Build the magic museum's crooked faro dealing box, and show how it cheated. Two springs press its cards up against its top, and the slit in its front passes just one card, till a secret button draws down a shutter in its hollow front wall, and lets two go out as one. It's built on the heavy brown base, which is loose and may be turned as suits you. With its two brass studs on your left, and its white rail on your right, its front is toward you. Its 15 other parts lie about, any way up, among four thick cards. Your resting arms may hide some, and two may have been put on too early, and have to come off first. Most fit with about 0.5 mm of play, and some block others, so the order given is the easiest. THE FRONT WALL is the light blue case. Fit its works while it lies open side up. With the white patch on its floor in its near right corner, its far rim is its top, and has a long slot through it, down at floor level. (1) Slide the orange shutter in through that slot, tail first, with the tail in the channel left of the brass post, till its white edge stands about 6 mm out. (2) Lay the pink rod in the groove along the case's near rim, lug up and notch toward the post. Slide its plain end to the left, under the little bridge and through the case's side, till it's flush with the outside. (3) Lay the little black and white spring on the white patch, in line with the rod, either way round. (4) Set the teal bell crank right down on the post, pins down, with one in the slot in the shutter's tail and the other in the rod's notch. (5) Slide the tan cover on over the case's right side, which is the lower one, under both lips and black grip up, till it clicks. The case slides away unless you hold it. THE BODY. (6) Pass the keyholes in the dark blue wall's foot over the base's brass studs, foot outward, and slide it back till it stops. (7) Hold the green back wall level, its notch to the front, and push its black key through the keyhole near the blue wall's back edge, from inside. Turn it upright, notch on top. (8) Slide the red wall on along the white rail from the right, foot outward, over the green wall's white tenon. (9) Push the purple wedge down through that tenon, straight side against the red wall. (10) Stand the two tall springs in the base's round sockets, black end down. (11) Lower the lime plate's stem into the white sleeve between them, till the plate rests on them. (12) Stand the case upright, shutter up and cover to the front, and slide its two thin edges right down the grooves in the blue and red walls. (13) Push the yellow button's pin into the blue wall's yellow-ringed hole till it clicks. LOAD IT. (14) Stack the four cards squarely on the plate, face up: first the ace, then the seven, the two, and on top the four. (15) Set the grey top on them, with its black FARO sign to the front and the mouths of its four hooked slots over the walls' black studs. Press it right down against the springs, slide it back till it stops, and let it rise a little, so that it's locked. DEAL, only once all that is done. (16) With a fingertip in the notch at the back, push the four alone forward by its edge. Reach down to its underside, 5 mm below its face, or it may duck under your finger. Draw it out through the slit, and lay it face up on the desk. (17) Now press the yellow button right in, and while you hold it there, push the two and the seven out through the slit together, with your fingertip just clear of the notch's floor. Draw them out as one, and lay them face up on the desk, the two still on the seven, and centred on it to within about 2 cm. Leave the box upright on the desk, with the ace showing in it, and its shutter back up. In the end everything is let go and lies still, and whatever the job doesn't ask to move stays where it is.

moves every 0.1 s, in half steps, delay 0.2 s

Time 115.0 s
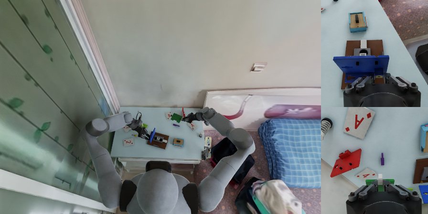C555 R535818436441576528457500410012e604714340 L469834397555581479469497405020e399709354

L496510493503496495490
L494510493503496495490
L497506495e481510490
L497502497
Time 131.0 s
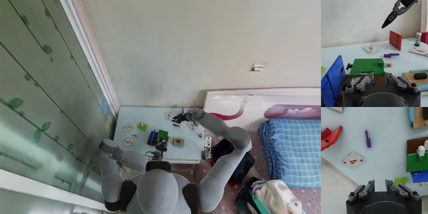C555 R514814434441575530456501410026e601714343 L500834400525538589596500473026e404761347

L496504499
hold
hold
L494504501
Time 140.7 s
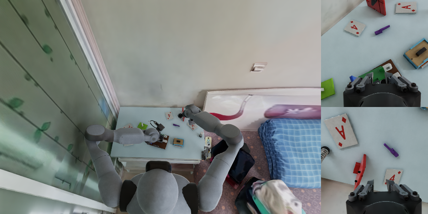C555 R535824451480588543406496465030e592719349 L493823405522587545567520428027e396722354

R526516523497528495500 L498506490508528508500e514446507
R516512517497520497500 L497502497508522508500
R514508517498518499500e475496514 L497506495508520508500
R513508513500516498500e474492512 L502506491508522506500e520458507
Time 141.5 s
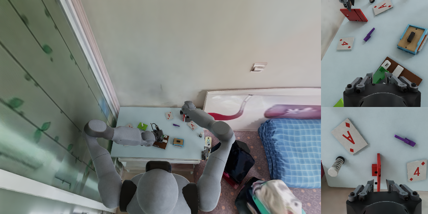C555 R543828458498590543400500494030e584720354 L492825404529583548537537415027e401708355

L498510490515534511500e526460506
Re491488504 L496508493515534513500
Re489486505 L494510493515532513500
L498508490515532513500
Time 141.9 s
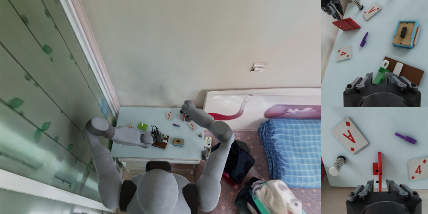C555 R543828458498590543400500495030e583719355 L493825404536578551511551415027e404702356

L494510491515532513500
L496508491515532513500
L494510493513528511500
L499508494513524509500
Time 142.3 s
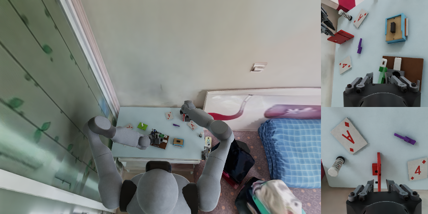C555 R543828458498590543400500495030e582718355 L492826404541575552489560421027e407699356

Re491488504 L495506497508512506500
Re493488504 L497504497
hold
hold
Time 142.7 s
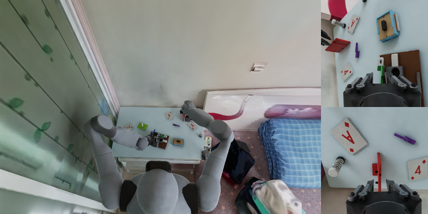C555 R543828458498590543400500495030e581717355 L492827404543574552479564426027e409697356

hold
hold
hold
hold
hold
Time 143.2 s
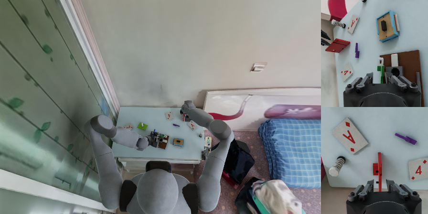C555 R543828458498590543400500495030e581717356 L492827403543574552479564426027e409697357

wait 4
R500506502 L500504500500506500500
R501510504 L500508498502512501500
R502514501 L496510501503510503500
R502516501 L500510500500508502500
R501516504 L502510501502510501500
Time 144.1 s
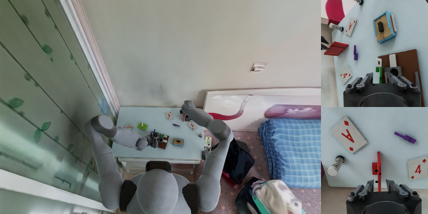C555 R543829459498590543400500495030e580718356 L492828402545574550473565428027e410697357

R503514503 L500512502502510501500
R502514501 L501512504
R503516503e487500505 L502512508
R500516502e485500506 L505510505
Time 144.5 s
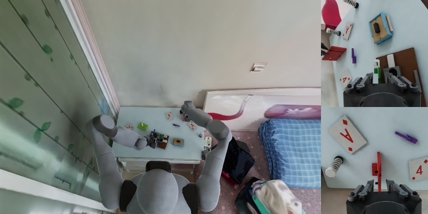C555 R543831460498590543400500495030e579719357 L493830403548574548469565431027e411698357

R505510503 L507508504
R503508505 L508508506
R502508501500498500470 L505504505500500500473
R501508498498498500470 L504502501500500500473
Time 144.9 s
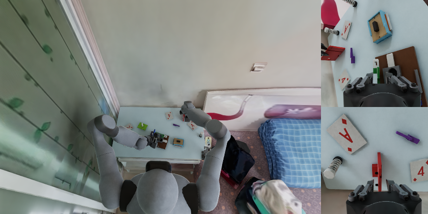C555 R543833461498590543400500495030e577719357 L493832404547574548469565431027e412699358

R503506497498500499482 L504498501500500500484
R504504499500502498493
R501504498500500500493
R501504496500500500493
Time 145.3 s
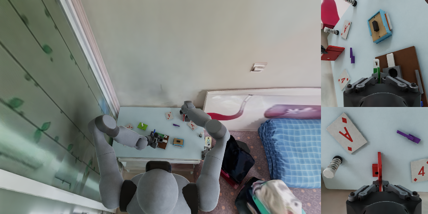C555 R543833461498590543400500494008e576720358 L493833404547574548468565431006e413699359

R503504497
R501504498
R501504498
R501504498
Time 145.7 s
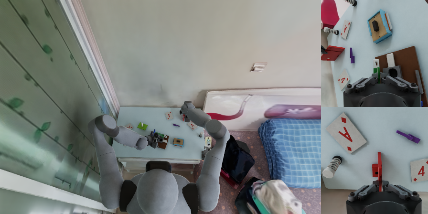C555 R542833461497590543400500494008e576720357 L493833404547574548468565431006e412699358

R501504498
R501504498
R501504498
R501504498
R501504498 L501496504495498497496
R501504498 L501494506491494496496
R501504498 L501492506489492496496
R501504498 L499492506491494496496
R501504498 L498492507491494498496
R501504498 L498492509489492498496
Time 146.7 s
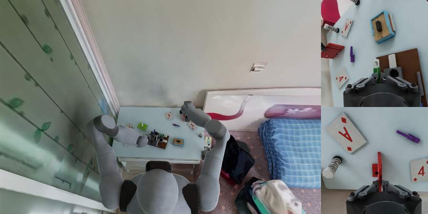C555 R542833461497590543400500494008e576720357 L494832405547576545473560425006e412698358

R501504498 L498492509489494498496
R501504498 L496492509488498501496
R501504498 L498494509486498503496
R501504498 L498494511487498505496
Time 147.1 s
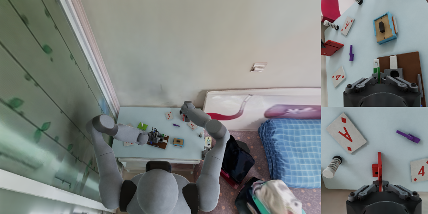C555 R542833461497590543400500494008e576720357 L494831405546580539476553419006e411697357

R501504498 L498494511487500505496
R501504498 L499494513487500505496
R501504498 L499496513489500505496e502498501
R501504498 L499494513488500503496e502502501
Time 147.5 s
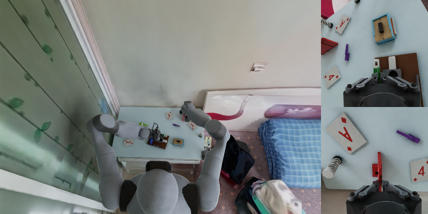C555 R542833461497590543400500494008e576720357 L494830406543586529474543413006e413695357

R501504498 L499494513486498503496
R501504498 L499496513487498505496
R501504498 L499496513489500505496
R501504498 L499496513488498503496
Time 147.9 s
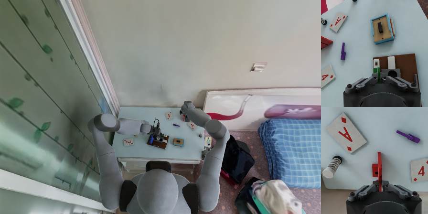C555 R542833461497590543400500494008e576720357 L494830406540590520473532409006e415694358

R501504498 L499496513486498503496
R501504498 L499498513487500505496e504516507
R501504498 L499498513487500505496e504520507
R501504498 L501498512486498503496
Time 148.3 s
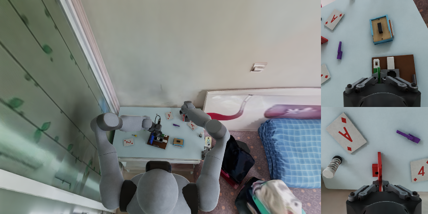C555 R542833461497590543400500494008e576720357 L494830407537592510471521407006e418695359

R501504498 L501498512486498503496
R501504498 L498498511487498505496
R501504498 L498498511487498505496
R501504498 L500500510486500503496e506528509
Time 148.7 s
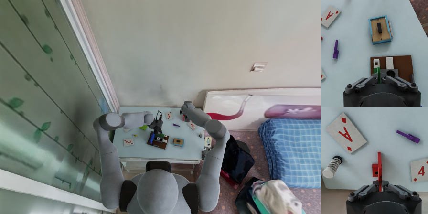C555 R542833461497590543400500494008e576720357 L494829408534594499472509405006e421699361

R501504498 L500500508486500503496e502532510
R501504498 L499500506486498503496
R501504498 L499502504492498502496
R501504498
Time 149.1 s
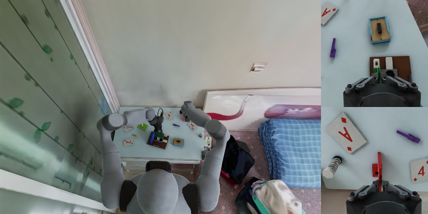C555 R542833461497590543400500494008e576720357 L495829409531594490471499404006e423702362

R501504498
R501504498
R501504498
R501504498
R501504498
R501504498
R501478494 L498500500500500502514
R497452488 L498500500500500502512
R481446472500504502493 L496490501500500500509
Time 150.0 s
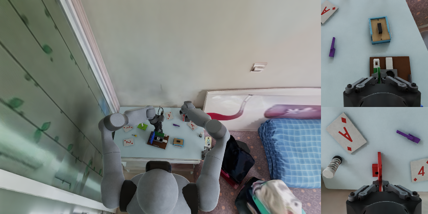C555 R543833460498591542400500495008e578718357 L495829409531594489472499404007e424703362

R467454458502508501493 L492480502e480498494
R457470442502506501493 L489474505e476498493
R457476440502506501493 L495470512502502493500
R459482440502508501493 L494470518505504486500
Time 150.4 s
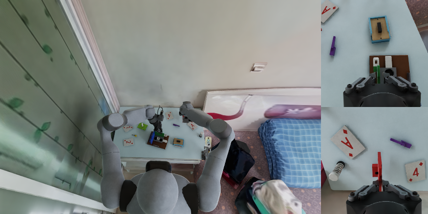C555 R539826451501591542400501500008e582713355 L493826410531594489472498404016e421703362

R459486440502506501493 L491470523508502484500
R471488464 L493482514506502490500
R473488465500504500493e511504495 L499488513505504486512
R471486456502508500493e513506495 L500488518507504480512
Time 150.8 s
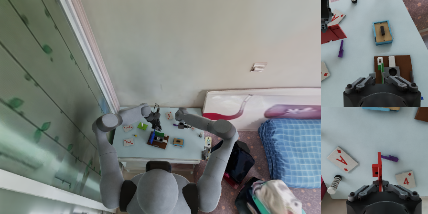C555 R532825439502591542400501504008e585710353 L491822413539592492470505405016e414703360

R456494438501506504493 L492494527507502480508
R472496461 L497498515504502489500
R475494463502504500493 L498496517505502488500e474526494
R470490454504508499493 L499490521507504480500e467532491
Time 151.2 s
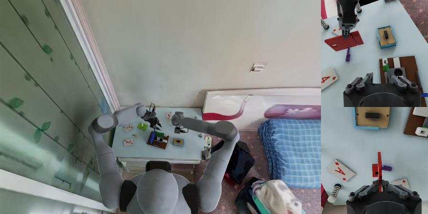C555 R528825429506590542401501510008e586711352 L492820417551586495468513406027e408707358

R454492437500506502493 L496492526507502478500
R469490464 L498498517505502488500
R471490466502502501493e500508502 L498496517505502486500
R470490454504508499493e497512503 L499492521507504480500
